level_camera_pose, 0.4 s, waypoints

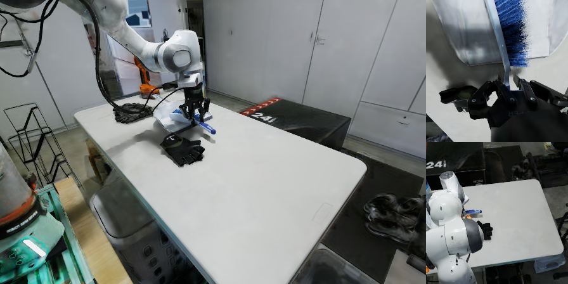R -80 400 784, 6 100 -6, 80 -1 60, 42. Camera 437, -2 54 84, 100 4 0
R480600446506600494580499560042

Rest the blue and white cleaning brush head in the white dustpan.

R480593446506600494580499560055
